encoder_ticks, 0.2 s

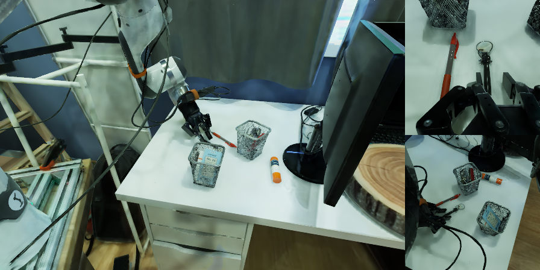R joints 39 54 10 -93 -58 113 -33, 503 320 26, 33 -64 -70, -87 -49 3, 36. Camera 308 -313 500, 23 79 -57, 96 -28 0
2490,2661,2162,985,1390,3329,1674,36

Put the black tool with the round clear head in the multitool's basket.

2488,2666,2158,980,1377,3355,1698,33
